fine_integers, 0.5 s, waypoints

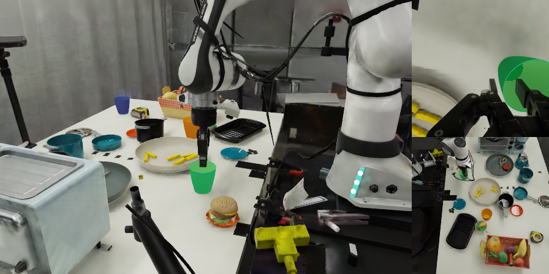R 408 -34 79, -4 12 -99, -29 95 12, 32. Camera 118 756 503, 31 -87 -38, -94 -34 0
40813,-3436,7901,4683,-30761,-1894,3181

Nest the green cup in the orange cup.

40881,-3738,7796,4625,-30787,-1954,3170
